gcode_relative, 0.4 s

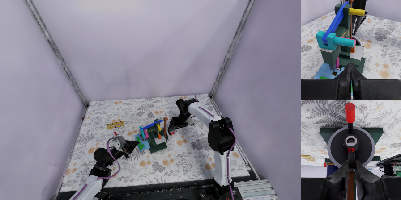R 369 -110 99, -7 36 -93, -97 -25 -2, 11. L 247 110 198, 51 -86 7, -86 -51 1, 0. Camera -95 53 879, 70 -5 -72, -9 -100 -2

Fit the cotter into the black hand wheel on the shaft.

T1 G91 G1 X-2.3 Y-2.0 Z-9.4 A-0.9 B0.8 C0.3 S4.9
